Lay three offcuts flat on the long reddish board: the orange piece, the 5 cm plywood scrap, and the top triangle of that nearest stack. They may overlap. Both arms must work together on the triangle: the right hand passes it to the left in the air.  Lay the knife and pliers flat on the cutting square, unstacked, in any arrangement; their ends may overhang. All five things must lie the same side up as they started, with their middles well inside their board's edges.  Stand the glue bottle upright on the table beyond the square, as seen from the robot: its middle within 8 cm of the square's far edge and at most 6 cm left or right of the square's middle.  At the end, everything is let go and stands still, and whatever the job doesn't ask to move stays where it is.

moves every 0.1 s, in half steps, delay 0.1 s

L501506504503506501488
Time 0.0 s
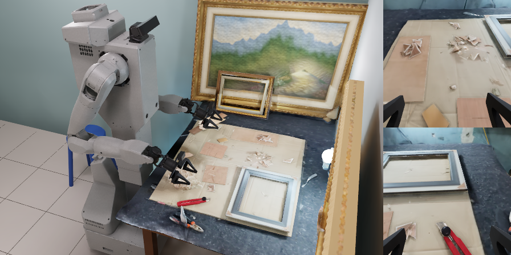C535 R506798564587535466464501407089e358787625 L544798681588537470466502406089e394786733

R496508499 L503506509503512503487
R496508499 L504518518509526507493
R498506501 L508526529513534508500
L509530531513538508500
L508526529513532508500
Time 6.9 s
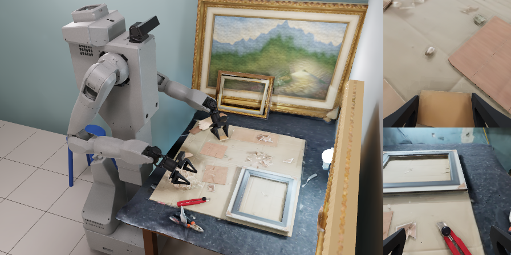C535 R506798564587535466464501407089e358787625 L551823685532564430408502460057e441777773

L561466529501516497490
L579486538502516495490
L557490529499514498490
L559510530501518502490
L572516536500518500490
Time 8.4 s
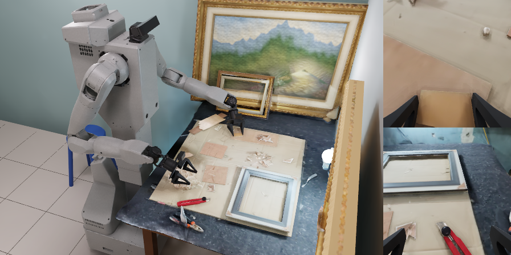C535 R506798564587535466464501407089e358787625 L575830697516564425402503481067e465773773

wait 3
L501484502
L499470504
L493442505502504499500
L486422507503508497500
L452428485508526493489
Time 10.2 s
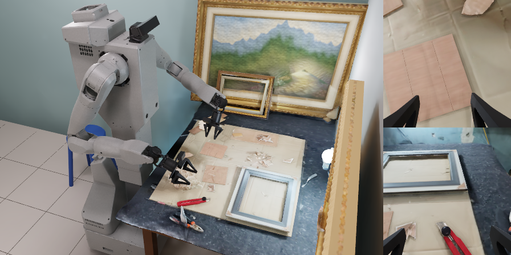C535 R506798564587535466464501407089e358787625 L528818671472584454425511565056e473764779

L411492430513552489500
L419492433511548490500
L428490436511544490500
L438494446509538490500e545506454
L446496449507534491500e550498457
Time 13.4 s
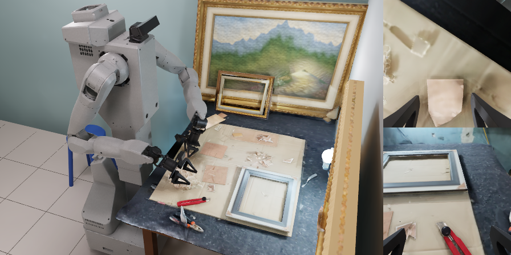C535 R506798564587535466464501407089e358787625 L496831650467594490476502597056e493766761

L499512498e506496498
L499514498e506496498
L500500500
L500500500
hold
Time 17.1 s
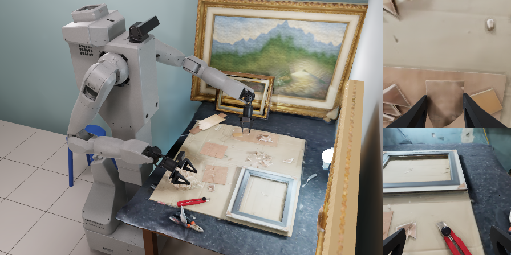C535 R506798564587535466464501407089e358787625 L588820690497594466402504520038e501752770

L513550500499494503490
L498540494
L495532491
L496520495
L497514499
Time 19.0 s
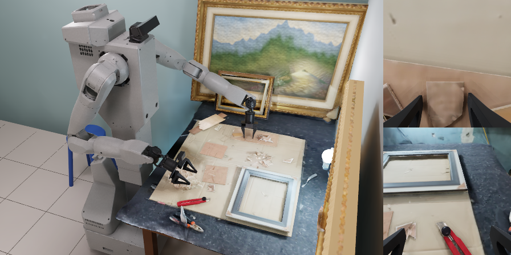C535 R506798564587535466464501407089e358787623 L590830690498594466401503516049e501755766

R505504502497486503460 L500468506
R512506504496472506469 L494440506499504496500
R515510507494464508490 L492420513497504491500
R518510502491458510500 L474424505488512479479
R515504495492470507500 L473458503491510480479
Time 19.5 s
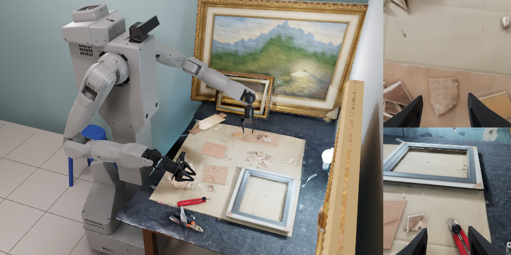C535 R508800567591539485484498401043e356787612 L589818689501593462402509519044e499752770

R516504498492468507500 L449482499488516479488
R513504502496474506500 L459496498491510486500
R517506505494468506500 L443494484486516479500
R515504501494474506500 L468496494491510482500
R518506502492468507500 L456488490487516475500
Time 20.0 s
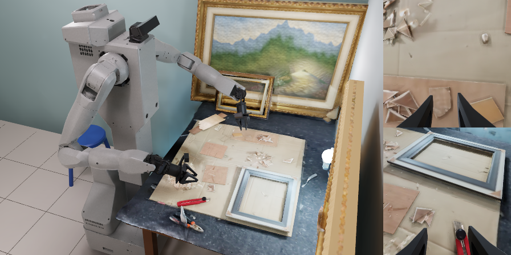C535 R510802568590544506510493401043e356785591 L580812686513586451408530527026e491749782

R515502499495474504500 L462502494491512482500
R517506500494462506500 L447500487487516477500
R512504498494474506500 L460504495492512484500
R519506500492464507500 L447496489485518476500
R525506504491452510500 L438492480479522465500
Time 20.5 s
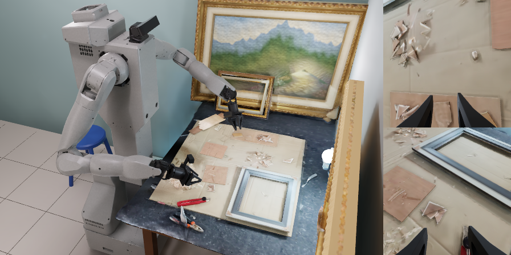C535 R513804571581550530539490409043e363781570 L571809682525574438421553532026e482745791

R529508503489448510500 L424488476476526457500e447478542
R526496482489466504500 L440508492490516478500e464490525
R526494482491470503500 L438506488486516478500
R517498494495476504500 L464498489490512483500
R515508505494470506500 L449492482486518478500
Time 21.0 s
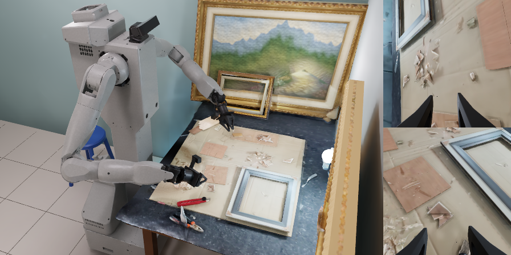C535 R517806573563558553569490428043e375775552 L557806676531555423445577532026e474742797

R515502499495474504500 L467496491492510484500
R520502495493470505500 L455494486487516475500
R519496489492476503500 L464500489490510484500
R524496489491472503500 L448500485486516478500
R518498496495474504500 L465500491490510484500
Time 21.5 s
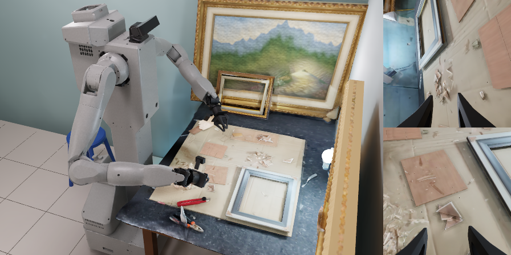C535 R520808574546562564585491448043e387772545 L550803673533539414464589527026e471741799

R522502496493470505500 L450498486487516475500
R520498495495474504500 L466500489490510484500
R526496495493470505500 L451496481485516476500
R520498497495474504500 L467498486490510484500
R528500496493464505500 L455500482489514481500
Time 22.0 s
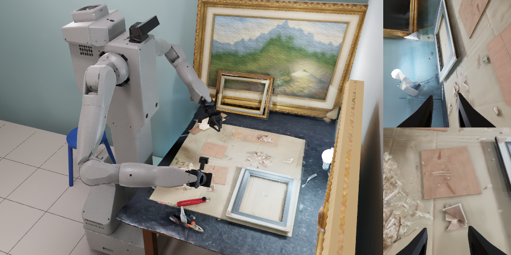C535 R522810574524567570596495471043e401770541 L541801669529523407487597520026e467743800

R528502507492450507500 L450494478482518473500
R535508509489440510500e629478499 L445492471480520469500
R543500508491436510500e644468499 L449500469485516476500
R544502503489432510500e650458504 L466498463489512481500
R543506502488428513500e656454510 L481496458491508486500e488544472
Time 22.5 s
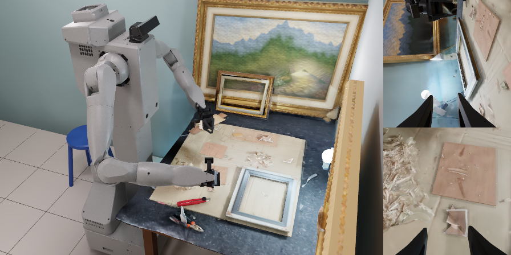C535 R525813577494571570600502507043e420766540 L529799663518505402510599507026e465748797

R543506502488428513500e656442508 L497498463494502494500e492540473
R544504503487430511500e656424502 L503498467
R540500500489436510500e647404490 L504498482
R538498495488440508500e640394486 L502500495
R535498490488446508500e629392488
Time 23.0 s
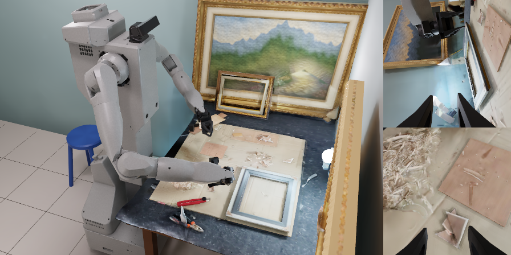C535 R528817580467572561592509539043e440758541 L529799656518501402513599503026e463755793

R533498484487450507500e622394490
R531500485489456506500e609404497
R527500486489462506500e597416504
R521506488491474503500e573432502
R516508497494484500500e551450501
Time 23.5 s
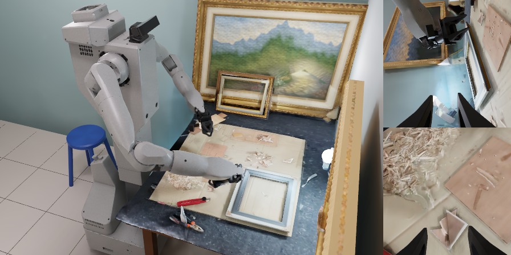C535 R529820581451572549580515557043e453748540 L529799656518501402513599503026e463755793

R514500497497494497500
R513492500
R508496497
R501500497
hold
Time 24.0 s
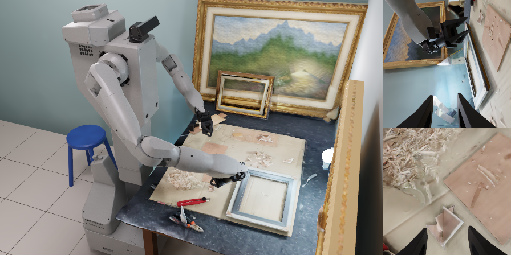C535 R531820581449574545577516561043e459742540 L529799657518501402513599504026e463755793

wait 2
R499504503
R498510505
R498510505
R496512506500498500500e516476497
R496514506e518472496
R500506500498496501500
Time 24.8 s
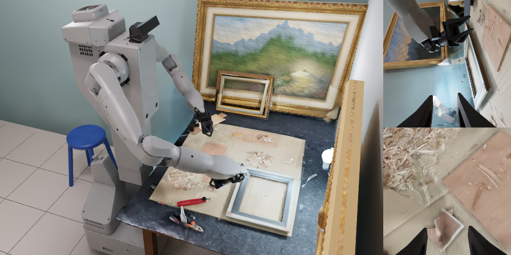C535 R527826582448572545577517562043e460741540 L529799657517501402513599504026e463755793

R513494502
R511500507
R501508508499496498500
R498512507
R496514506
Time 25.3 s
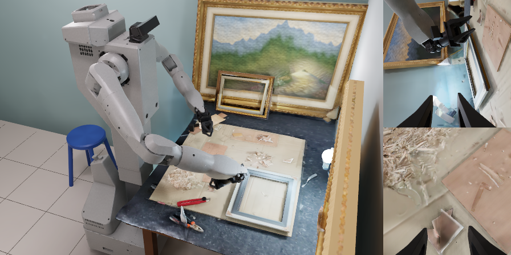C535 R530825582449574544576515563043e461740540 L529799657517501402513599504026e463755793

R498510507
R498512507500496500500
R496514508
R496514508
R496514506
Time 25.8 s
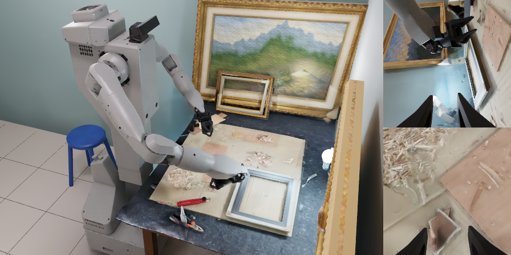C535 R531826584449574544576515564043e462740541 L529799657517501402513599504026e463755793

R497516503
R498518501
R497518503
R497518503
R497518503
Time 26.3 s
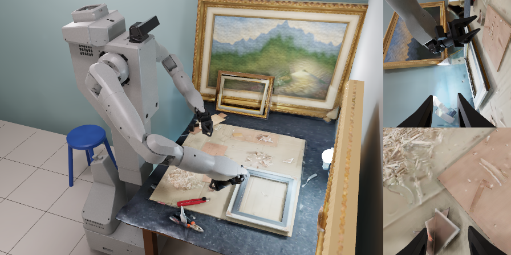C535 R530829584449574544576515564043e462742543 L529799657517501402513599504026e463755793

R499518503
R497518503
R496514501500498500480
R500500500500500500480
R500500500500500500489
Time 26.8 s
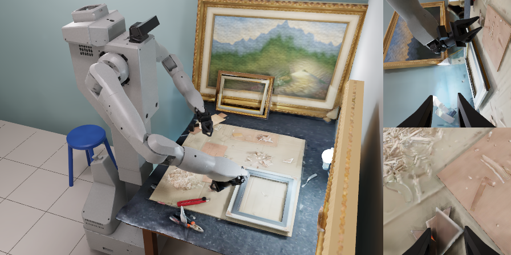C535 R531830583448574543575515564028e463742544 L529799657517501402513599504026e463755793

R498500501
R499500503500500500495
R501488502500500500495
R501474502500500500505
R499446509
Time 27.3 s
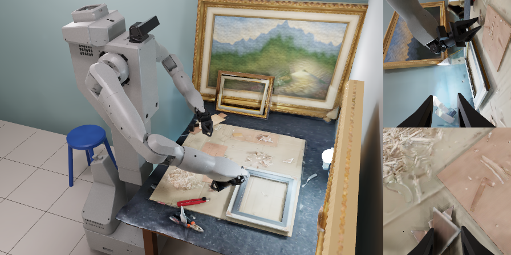C535 R530830584448574543575515564028e462742543 L529799657517501402513599504026e463755793

R498428513500502500500
R509414543503508497500
R514414576506512494500
R509434609510514492500
R506450625511514494500
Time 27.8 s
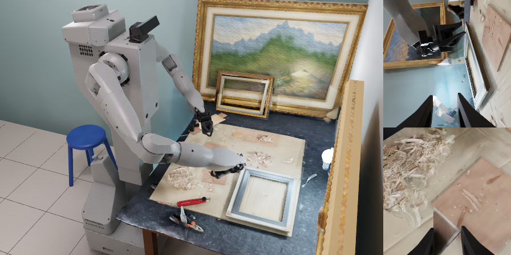C535 R532811597455573550581511557028e460737538 L529799657517501402513599504026e463755793

R504460630511514496500
R504460630509514497500
R501466623509514497500
R501468614509512497500
R498476596508510497500
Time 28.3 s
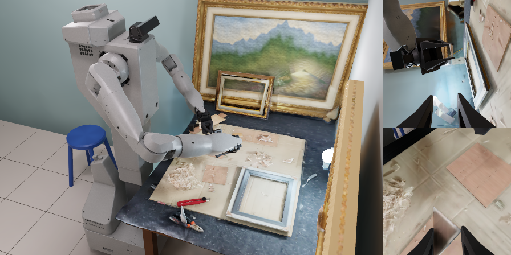C535 R534802626466571562589503546028e462737540 L529799657517501402513599504026e463755793

R494482585506508498500
R491488571
R488494562
R489498546
R491500535e501518515
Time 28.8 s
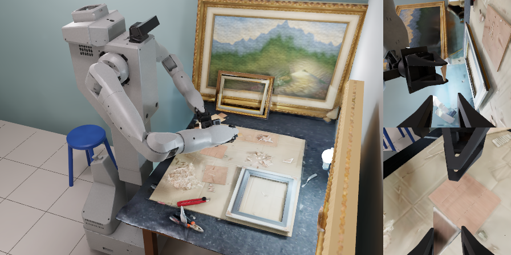C535 R533799642469570565590501543028e464740543 L529799657517501402513599504026e463755793

R494502519e497516510
R493504509
R494504502
R494504502
R496502501
R496502501
R496502501
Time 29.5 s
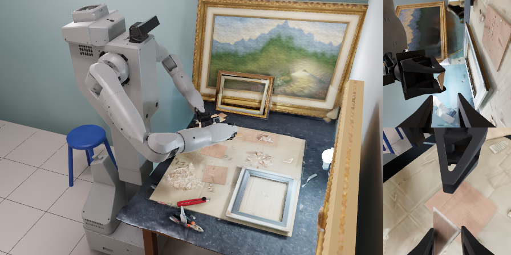C535 R534798644470569565591500542028e465741545 L529799657517501402513599504026e463755792

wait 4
L505498490
L510498480500498500500
L513494466498494501500
L514492455496494499500
L510494456
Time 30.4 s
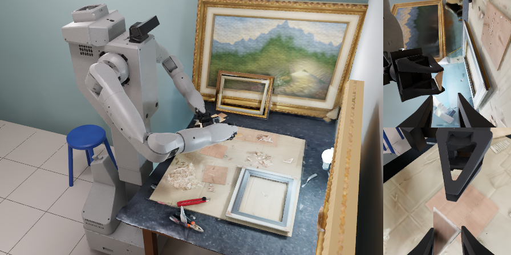C535 R533798644469569565591500542028e465741545 L531799652520502402513599505026e464758790

L509494461498496501500
L511496473
L506496476
L502498487497500499473
L502498493497500499473
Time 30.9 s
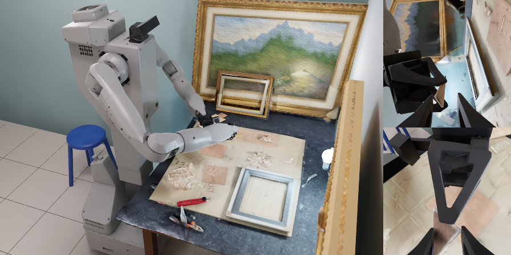C535 R533798644469569565591500542028e465741545 L533798646521501402513599504014e464762785

L499502498500500500486
hold
hold
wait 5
R500500500502500499527
R500500500502500499527
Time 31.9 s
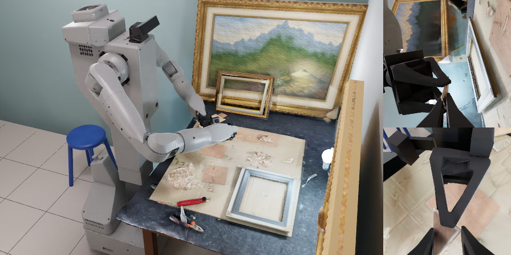C535 R533799644469569565591500542037e465742545 L532799646521501402513599504002e464763785

R499502498500500500518 L499494498
L499494498
R505492490 L498496511
R510484481 L494498525
R518466466 L500500549
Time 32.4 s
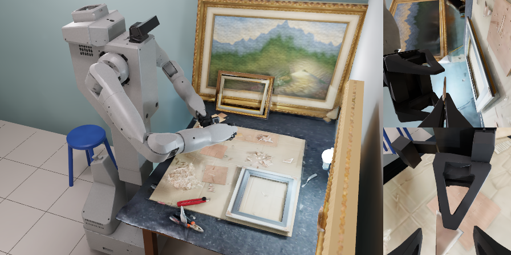C535 R532798644468569565590501543054e464741544 L532798646521500402513599503002e464761786

R524454455 L507502568
R527452450 L523502564
R529454456 L531504552
R521466469 L527504533
R515478478 L520498520
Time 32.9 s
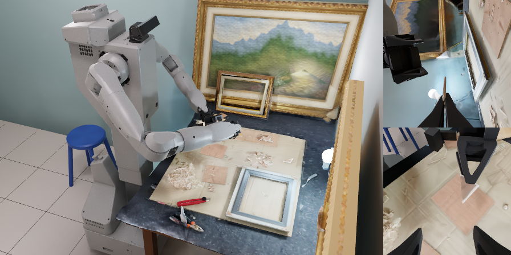C535 R536789637468568566590501544054e464738541 L536799659522502402514599505002e464755792

R508490487 L510496509
R506496492 L506496504
R504496494 L503496501
R505496496 L502496499
R504496494
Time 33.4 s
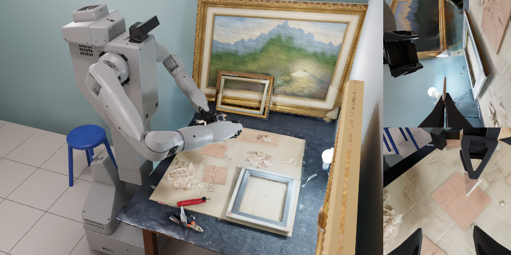C535 R537788635468568566590501543054e464736541 L538799660522501402513599504002e465755792

R505496496
R503498497
hold
hold
L510504509503496503498
L517506519505490507498
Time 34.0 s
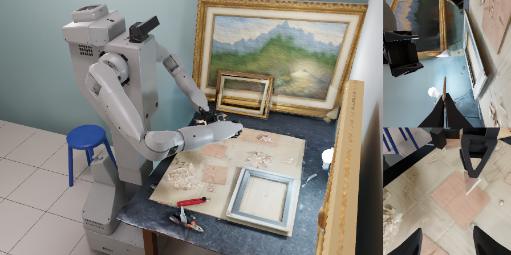C535 R537787634468569565590501543054e464736541 L538799660522501402512599504002e465754793

L535512538510478511498
L549520553514472516498
L556530567518464521498
L568532578521458524498
L573530584522454526498
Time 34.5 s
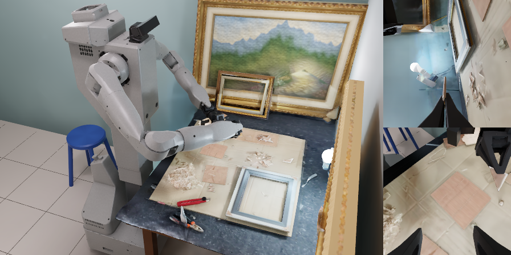C535 R537787634468569565590501543054e464736541 L551802672543516411497599516002e464750796

L573530584522454526498
L573530584522454526498
L574530582522456526498
L573528578521458524498
L569526573521460522498
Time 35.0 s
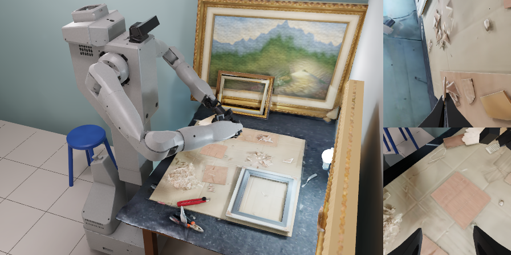C535 R537787634468569565590501543054e464736541 L571812695567548443461588528002e465746798

L568524565517462517498e510528480
L562526554514466514498e510534473
L534544530508478512498
L516556515505488507498
L508546506
